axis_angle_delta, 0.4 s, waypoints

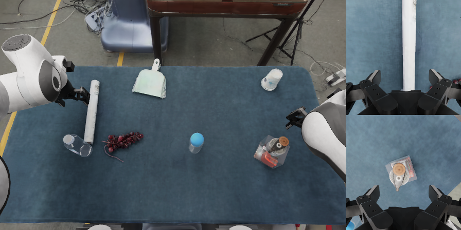R 328 -406 247, 0 0 -100, -77 -63 0, 85. L 497 371 148, 0 0 -100, 6 -100 0, 85. Camera 123 -17 865, 41 1 -91, 1 -100 -1

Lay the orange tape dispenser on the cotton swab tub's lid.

right position: -0.2 -0.1 0.1; rotation: -0.82 0.17 -0.55 0.3; gripper: 8.5
left position: -0.1 0.3 1.4; rotation: 0.17 0.68 0.71 0.1; gripper: 8.5
